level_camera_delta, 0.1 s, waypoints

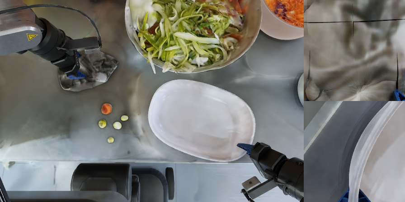R 263 673 -7, -40 84 37, -56 -55 62, 3. L -259 678 263, 19 98 2, 27 -3 -96, 67. Camera 706, -2 98 20, 100 2 0

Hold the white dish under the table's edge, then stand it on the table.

R500492500500501500497 L501500500500501501497
